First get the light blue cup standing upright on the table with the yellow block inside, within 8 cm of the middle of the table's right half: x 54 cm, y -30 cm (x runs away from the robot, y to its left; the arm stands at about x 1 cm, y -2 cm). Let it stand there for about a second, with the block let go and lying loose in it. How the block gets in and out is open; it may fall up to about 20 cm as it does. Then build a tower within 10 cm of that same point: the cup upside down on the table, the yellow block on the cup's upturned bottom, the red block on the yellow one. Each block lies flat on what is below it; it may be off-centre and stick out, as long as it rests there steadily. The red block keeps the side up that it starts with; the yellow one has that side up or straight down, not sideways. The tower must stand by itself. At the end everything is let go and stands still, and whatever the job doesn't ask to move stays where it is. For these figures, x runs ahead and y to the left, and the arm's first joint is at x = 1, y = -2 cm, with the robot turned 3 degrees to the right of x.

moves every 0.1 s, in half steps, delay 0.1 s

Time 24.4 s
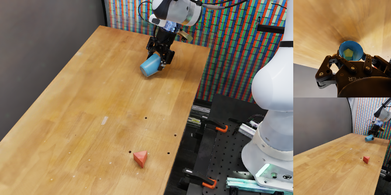C547 R506695479464589472556497417074e580558425

R463512517496500516490
R469504518498500514490
R477498521498502512490
R483496522499502510514
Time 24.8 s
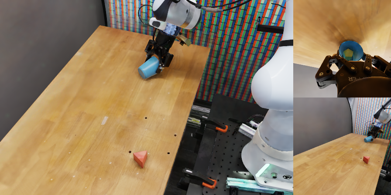C547 R504697479461587471557498418074e581561428

R485496522499502510510
R485496522499502510510
R485498520499502510505
R487498516506502499500
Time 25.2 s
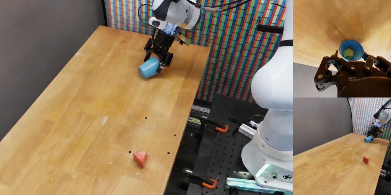C547 R503697480460587471557499418084e580561428

R492500511514500486500
R495500505528500462500
R499498504541500439500
R500492502551502427500
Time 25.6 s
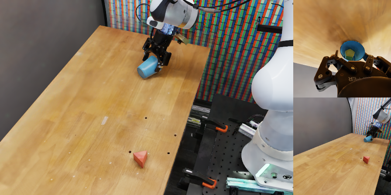C547 R502699482470592477558498418084e574560425

R498480498558502424500
R504472499562502424500
R512472504561504428500
R515478506559504428500
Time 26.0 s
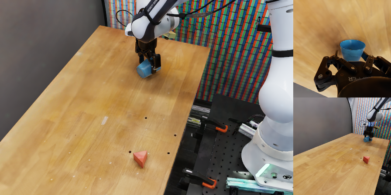C547 R500699481509600503558497419084e555558413

R519480509559504430500
R512484518559502430500
R505490523559502430500
R498496526559502432500
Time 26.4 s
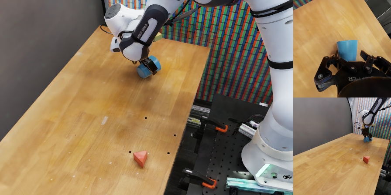C547 R503696478544586526557495418084e539561401

R492500529558500434500
R489502533550498447500
R487502534542498462500
R489498535530498478500
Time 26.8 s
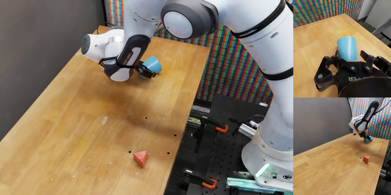C547 R503698478567561541556495417084e527572395

R491490535522498489500
R491484531515498496500
R492482525512498500500
R491482519512498502500
